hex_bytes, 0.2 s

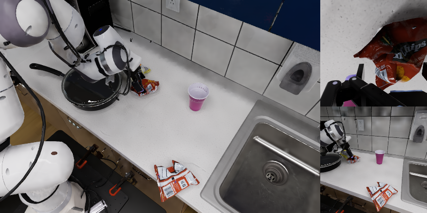R -75 837 710, 40 92 2, -10 3 99, 87. Camera 887, 0 82 57, 100 0 0

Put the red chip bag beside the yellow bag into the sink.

7FF7FF8178038048090BB
